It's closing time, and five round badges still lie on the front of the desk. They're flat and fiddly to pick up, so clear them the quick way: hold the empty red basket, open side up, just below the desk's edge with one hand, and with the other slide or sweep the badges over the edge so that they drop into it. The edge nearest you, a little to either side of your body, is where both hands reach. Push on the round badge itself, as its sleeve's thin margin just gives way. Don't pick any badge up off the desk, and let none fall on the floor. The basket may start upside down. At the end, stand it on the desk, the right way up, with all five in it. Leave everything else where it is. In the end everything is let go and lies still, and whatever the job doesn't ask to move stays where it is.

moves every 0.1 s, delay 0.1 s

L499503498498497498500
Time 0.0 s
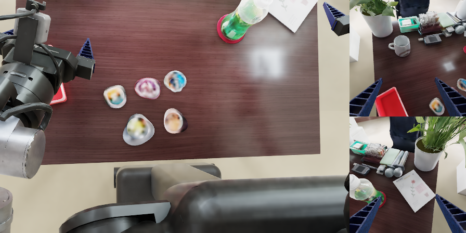C579 R624656332474557578595499532104e659630218 L470659302520559578597500476104e454631185

L498505496496494496500
L497508494494490494494
L497510493493488493494
L499507495495493495500
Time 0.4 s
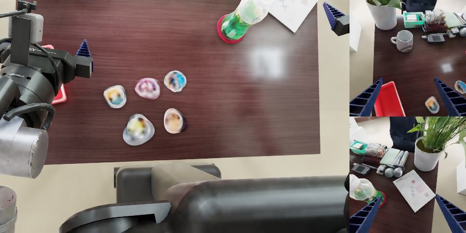C579 R624656332474557578595499532104e659630218 L468661300515563576599492488100e455633186

L499507495495492495494
L497510493492488493495
L500507496495492495500
L498507496495492495495
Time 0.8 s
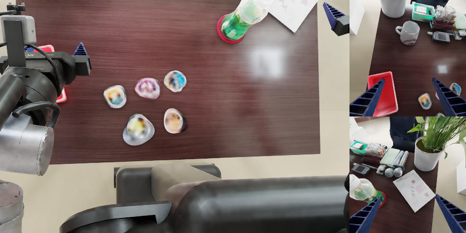C579 R624656332474557578595499532104e659630218 L467665297510569572599483502094e457635187

L497511492493489492495
L498507495495492495500
L497507495494491495495
L497510494493489493495
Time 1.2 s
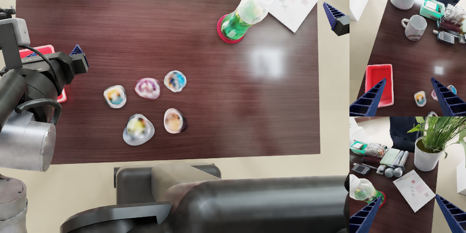C579 R624656332474557578595499532104e659630218 L466668295507574567595475518088e458637189

L498508496495492495500
L498508495494492495495
L497510493493489493495
L497508495495492495500
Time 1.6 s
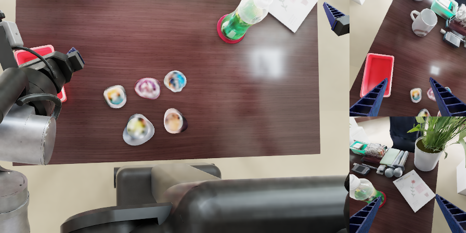C579 R624656332474557578595499532104e659630218 L465672292504579561589469534082e459639192

L497508495494491495495
L496510493493488493495
L498507495495492495500
L497508495494491494495
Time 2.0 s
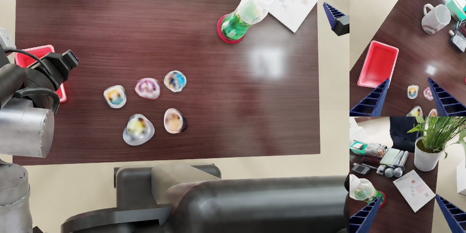C579 R624656332474557578595499532104e659630218 L464675290503584555581465548076e460640195

L496510494493488493495
L497507495495492495500e491494501
L496507495495492495495e488491500
L496511491492488493495
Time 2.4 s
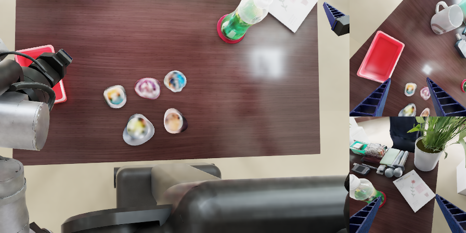C579 R624656332474557578595499532104e659630218 L462679288504588548569463562071e458640197

L498509493494492495500
L498508495495492495495e491494502
L496510493492488492495e488492503
L496508494494492495500
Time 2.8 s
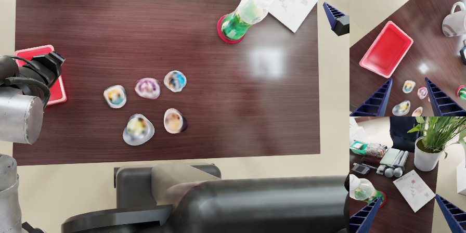C579 R624656332474557578595499532104e659630218 L461682285506591540555464575064e456639198

L497508495495492495495
L497510492492488493500
L497508494494491495500e488490501
L497507496495492495495e485486499
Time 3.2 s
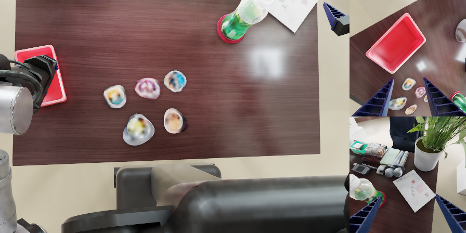C579 R624656332474557578595499532104e659630218 L460686282509594533540467585059e454638199

L496511491492489493495
L497509493494491495500
L497507495495491495495
L497509493493489493495e490490501
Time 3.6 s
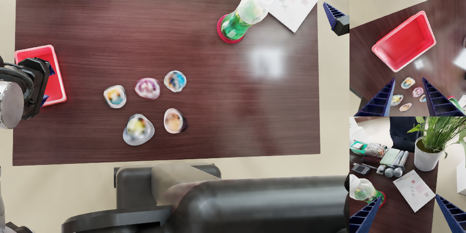C579 R624656332474557578595499532104e659630218 L459689280512596526526472592053e451635200

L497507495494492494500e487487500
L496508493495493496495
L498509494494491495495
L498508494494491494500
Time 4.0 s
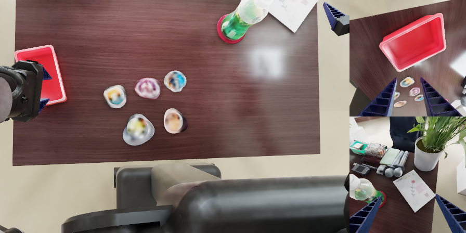C579 R624656332474557578595499532104e659630218 L457692277517596520511478597047e448633200

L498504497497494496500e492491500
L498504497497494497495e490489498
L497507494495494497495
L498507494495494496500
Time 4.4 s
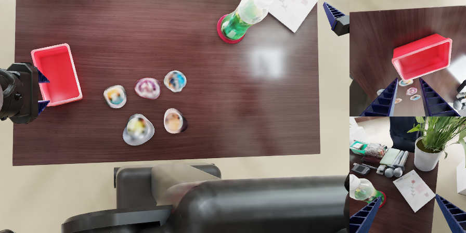C579 R624656332474557578595499532104e659630218 L457695276522596517500483599042e446631201

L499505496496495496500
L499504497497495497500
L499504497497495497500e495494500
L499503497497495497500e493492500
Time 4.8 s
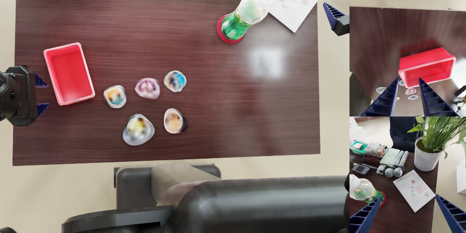C579 R624656332474557578595499532104e659630218 L456697274525596513491488599041e446631201

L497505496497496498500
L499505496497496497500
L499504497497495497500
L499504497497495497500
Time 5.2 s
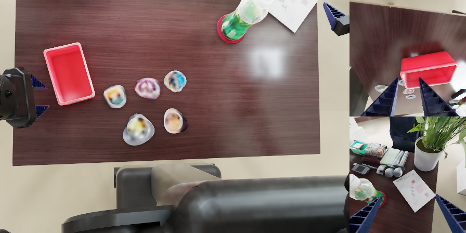C579 R624656332474557578595499532104e659630218 L455698273528595511484493599041e444629202

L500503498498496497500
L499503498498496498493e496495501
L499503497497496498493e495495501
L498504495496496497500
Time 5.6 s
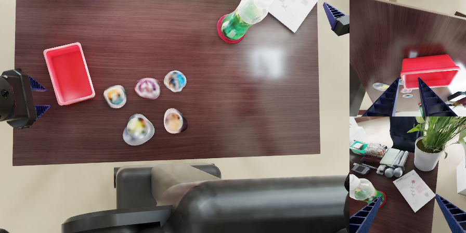C579 R624656332474557578595499532104e659630218 L455699272531594510478497598036e444629202

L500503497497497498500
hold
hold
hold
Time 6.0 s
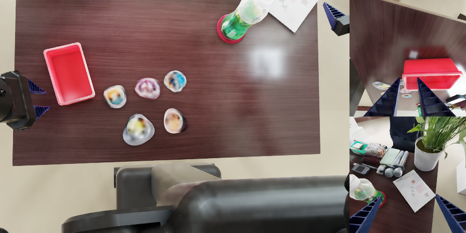C579 R624656332474557578595499532104e659630218 L455700272533594508475500597034e444629202

hold
L505500501
L511500501500499500500
L515500502
L515501501
L514500502501499500500
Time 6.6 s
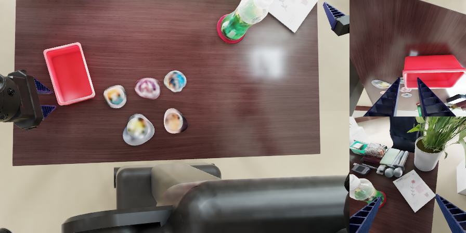C579 R624656332474557578595499532104e659630218 L458700272533594508474500597034e445629202

L513500502
L511501501
L506501500
L506500501500499499500
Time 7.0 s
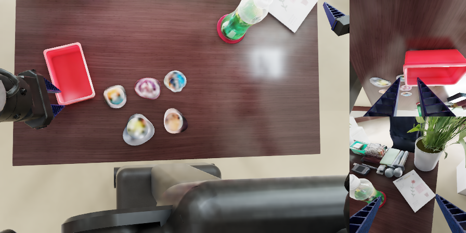C579 R624656332474557578595499532104e659630218 L464700273532594509473500596034e446631202

L508500501
L509500501
L508500501
L507500502
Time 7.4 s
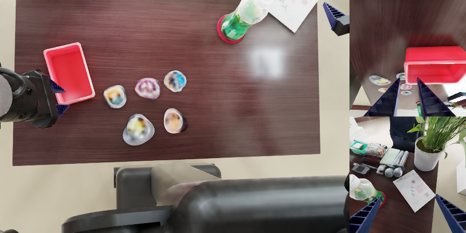C579 R624656332474557578595499532104e659630218 L466700273533594509472500596034e447631201

L506500502500499500500
L506500501
L506500500e498498499
L506501501e498498499
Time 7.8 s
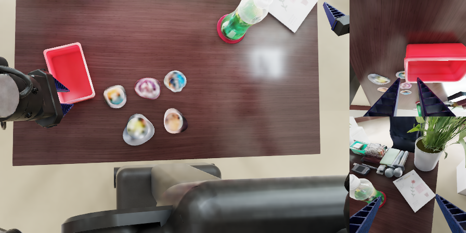C579 R624656332474557578595499532104e659630218 L469700274533594510471500596034e447632202

L505501500
L503500500
L504500501
L505500501
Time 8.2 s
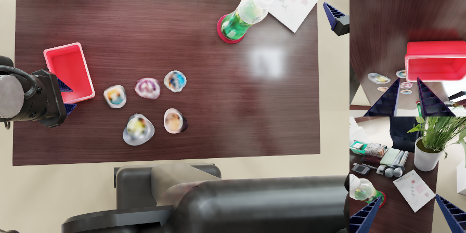C579 R624656332474557578595499532104e659630218 L470700273533594509472500596034e447632202

L506500501500499500500
L505500502
L506500501
L505500501
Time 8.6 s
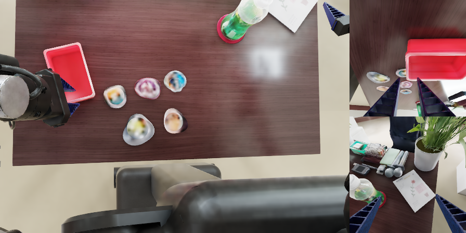C579 R624656332474557578595499532104e659630218 L472700274532594509471500596034e447632202

L503500500
hold
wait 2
L501505500
L501510500
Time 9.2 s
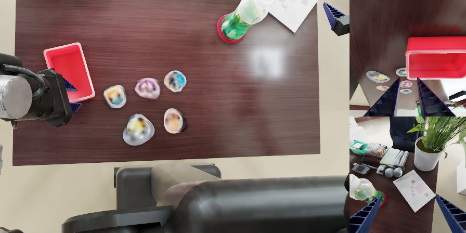C579 R624656332474557578595499532104e659630218 L473701274532594510471500596034e448633202

L500513500
L500514500
L500515500
L500513500
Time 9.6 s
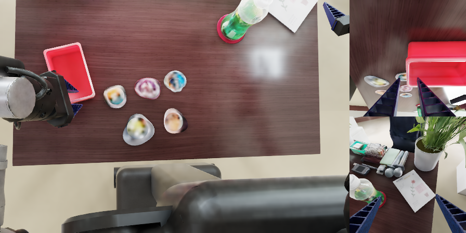C579 R624656332474557578595499532104e659630218 L473706274532594510471500596034e449634202

L500512500
L500513501
L500511501
L500508500
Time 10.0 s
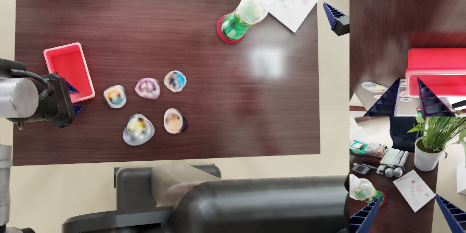C579 R624656332474557578595499532104e659630218 L473711274532594510471500596034e450635202

L500506500
L500504500501500500466
L500501501501500500466
L500500500500500500481
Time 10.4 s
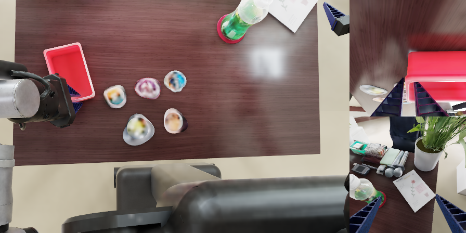C579 R624656332474557578595499532104e659630218 L473713274532594510471500596012e451636202

hold
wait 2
R497503496499499500500 L500496499
R493507492498499499500 L500491499
R494507493 L499491499
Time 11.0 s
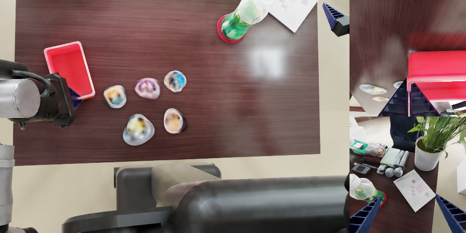C579 R624656331474557578595499533104e659630218 L473712274532594510470500596005e451636202

R493507493498499500490 L501491501
R493508491498499499490 L503491500500501500496
R491509490498499499494 L504491500501502500496
R491509490497498499500 L504491501501502500496
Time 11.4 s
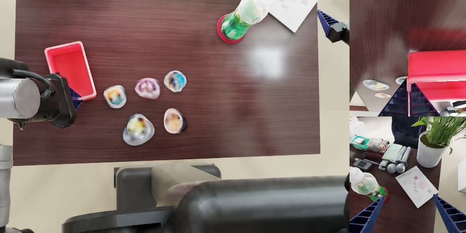C579 R621659328474560576594498534095e659630216 L474709274532594510472500596005e450635202

R492509491497498499500 L504492500500502499496
R493508491498499499492 L507495500500504500496
R492509490498499499492 L511497501501505500496
R491509490497499500500 L514498500501506500496
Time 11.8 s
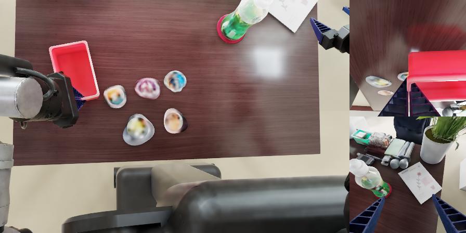C579 R618662324473563573593498536089e658631215 L477706273533594508476500597005e450635203

R491509490497499500500 L514498500500506500496
R493508491498499499500 L513498500500506500496
R492509491498499499493 L513499500501506500496
R492509491498498499493 L514500499501506500496
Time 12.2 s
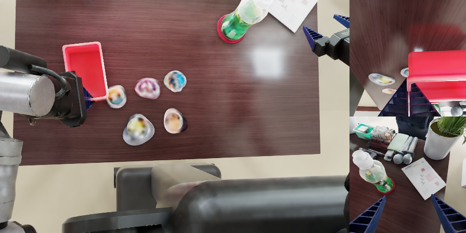C579 R615666321473565571593498537085e657632214 L482706273534594506484500599005e450636204

R491509490497498499500 L515500499501507499496
R492509490497499499500 L515500499501507499496
R492507491 L515499500500506500496
R492508491498499500492 L515499500500506500496
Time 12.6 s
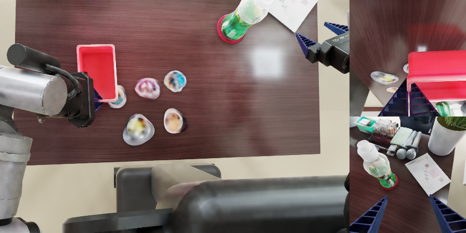C579 R612669317472568568592498539081e656632213 L488706272534594503493499600005e451637206

R491509490497498499492 L515499500501506500496
R492508491498498499500 L515500499501507500496
R491507491498499499500 L516500499500507499496
R492508491 L515500500500506499496
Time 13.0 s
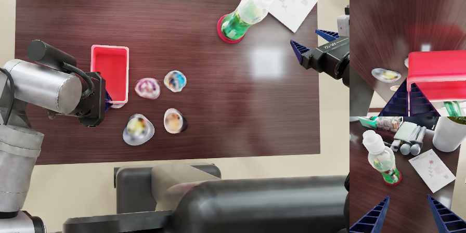C579 R609672313472570565591498541073e656633212 L494706272535594500502499600005e452638209

R491508491498498500492 L514500500501506500496
R492509490497498500492 L514500499501507500496
R492509490497499499500 L515499499500507500496
R491508491498499499500 L515499500500506500496
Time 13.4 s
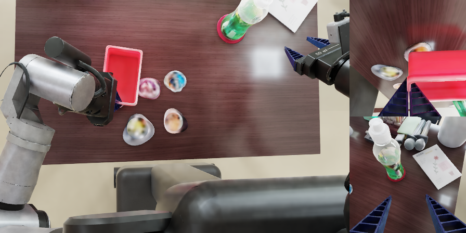C579 R606676309472573563590498543066e654634211 L500707271535594497511499599005e453639212

R491507491498499499500 L515499500501506499496
R492508490498499499493 L515500499501506499496e499499510
R491508490498498500493 L515500499500507500496e498498512
R491509490497498500500 L514499500500507500496
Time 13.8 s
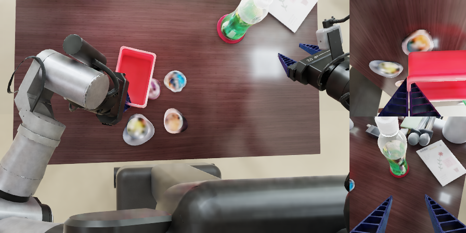C579 R603679306472575560590498544061e653635211 L506707271535594495519498598005e454640216

R492509491497499499500 L514500499501506500496
R492507492 L514501499501506500496
R491506492498499499492 L515499499500507500496
R491508490497498499492 L515499500500507500496
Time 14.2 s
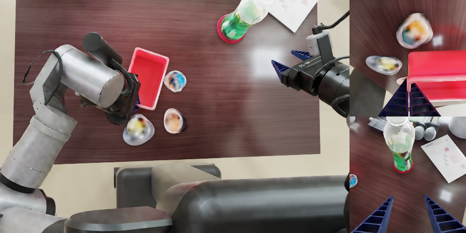C579 R600682302472577557589498545058e652637210 L511707270534594492528498596005e455641220

R491508492 L515500499501506499496
R491508492498498499500 L514501499501506499496e500498512
R491508490497498499500 L514500499500506500496e500497515
R492506492498499500492 L513500500500506500496
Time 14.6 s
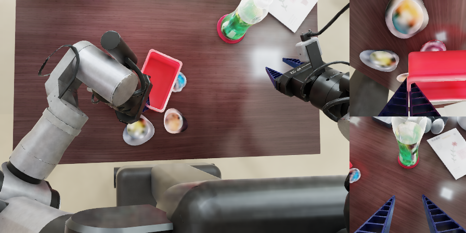C579 R597686298472580554588499548052e650638210 L517707270533594489537498593005e457641224

R492507491498499500492 L514500499500507500496
R492509490498499499500 L514500499500507500496
R491509490498499499500 L515500500501506500496
R491508490497499499500 L514500499501506500496
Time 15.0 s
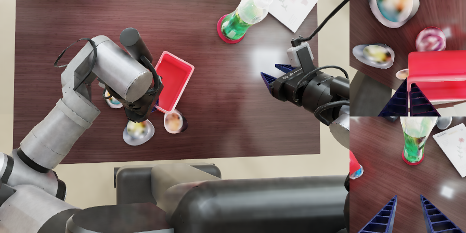C579 R594689295472581551587499549045e648639209 L523707269532594486545498589005e459642229

R493507491497499499494 L514500498500506500496e503498514
R493505494499499500494 L514500499500506500496e503497516
R493506494499499500500 L514500500501507500496
R493508492498499499500 L515500500500507499496
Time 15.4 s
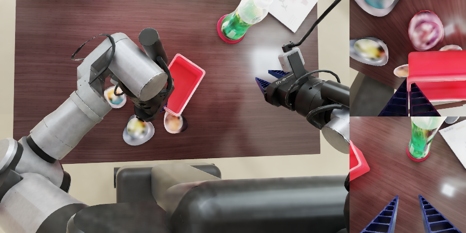C579 R591691292472583549586499550040e647640209 L529707269531594484553497585005e461642234

R494507492498499499500 L514500499500506499496
R494505494 L514500499500506500496
R496505495498499500500 L514500499500506500496e507498515
R496505494 L514500500501506500496e506496515
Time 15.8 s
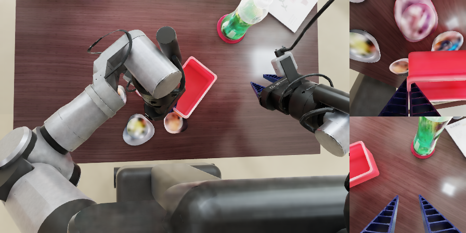C579 R588694289473584546586500551040e645641208 L535707268530594481560497580005e465643239

R496504496 L514500499501506500496
R495504496499499499500 L515500499500506500496
R497504496499499499494 L514500499500507500496
R498501499499500500495 L513500500501507500496
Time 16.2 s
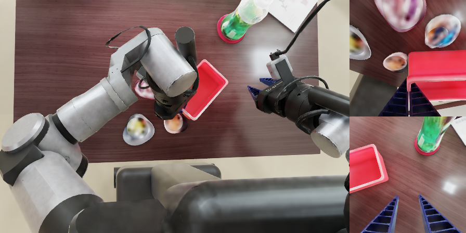C579 R587696287473585545585500552039e644642208 L541708268528594479567497574005e469642244

R498501499 L514500499501506500496
R498501499 L514500499500506500496e509496514
R499502499 L514500499500506499496e509495515
R499501499 L513500501500506500496
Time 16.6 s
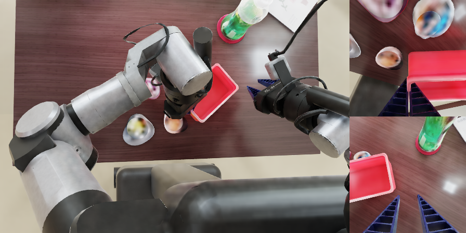C579 R586696287473586544585500552035e644642208 L546708267526594477573496568005e474642249

L515500499500507500496
L515500499500507500496
L514500498500506500496
L513500499500505500496
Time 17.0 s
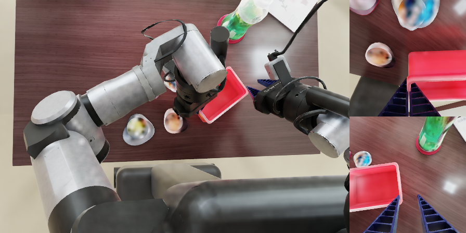C579 R586696287473586544585500552035e644642208 L552708267524594475579496561005e479641253

L511497499501505500496
L509494500501505500496e506492513
L509493500500505499496e505491514
L508494501500504500496
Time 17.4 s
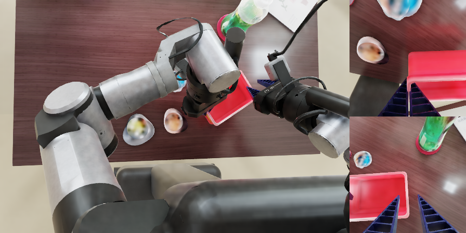C579 R586696286473586544585500552035e644642208 L557706266522594474584496555005e483640256

L505496500
L503494499
L500493500
L501492501e495492508
